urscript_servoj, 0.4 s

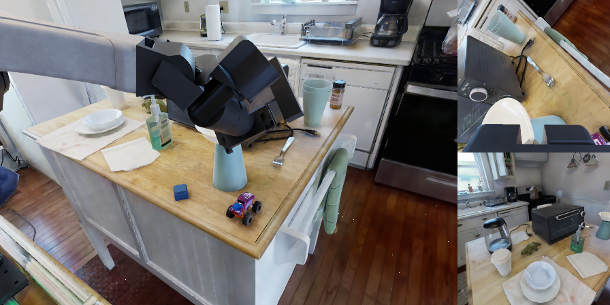R joints -53 120 106 -35 -43 14, 396 -325 167, 83 2 -55, -42 -62 -66, 2. Camera 7 -555 423, 70 46 -54, 52 -85 -5
servoj([-0.9322, 2.0979, 1.8565, -0.6165, -0.7529, 0.2479])
rq_move(249)

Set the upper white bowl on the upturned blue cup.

servoj([-0.9302, 2.1051, 1.8586, -0.6181, -0.7560, 0.2509])
rq_move(255)
